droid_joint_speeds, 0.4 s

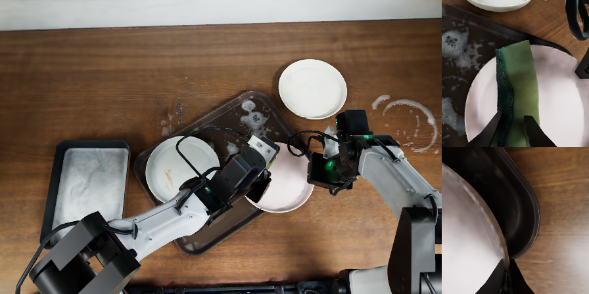R joints -2 92 49 -44 -15 11, 266 -211 37, 6 26 -96, -17 -95 -26, 4. L joints -51 96 49 3 -3 -11, 284 -80 87, 49 -52 -70, -63 -77 12, 17. Camera 32 21 894, 35 -1 -93, -3 -100 0

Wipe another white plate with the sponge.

[0.00, 0.00, 0.00, 0.00, 0.00, 0.00, 1.00, 0.00, 0.00, 0.00, 0.00, 0.00, 0.00, 1.00]
